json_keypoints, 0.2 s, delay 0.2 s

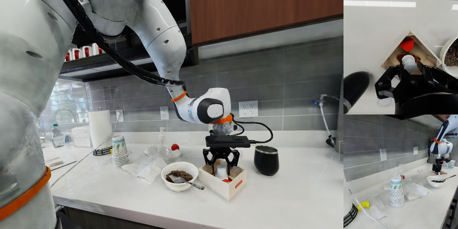R 474 -267 44, -1 -1 -100, -22 97 0, 56. Camera -12 -311 350, 88 46 -11, 46 -89 -8
{"arm": {"points": [475.4, -266.6, 164.1, 482.7, -304.1, 44.2, 465.8, -230.3, 44.0]}}

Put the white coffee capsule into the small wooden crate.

{"arm": {"points": [476.3, -266.9, 210.9, 484.7, -306.6, 91.2, 467.2, -229.5, 90.5]}}
